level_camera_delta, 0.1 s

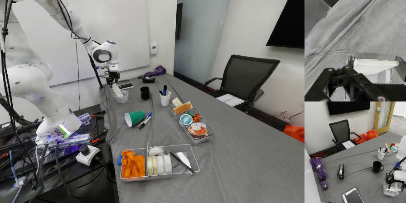R -365 393 855, -26 96 11, 39 0 92, 65. Camera 553, -4 57 82, 100 6 0

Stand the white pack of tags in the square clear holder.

R498514503500500498460
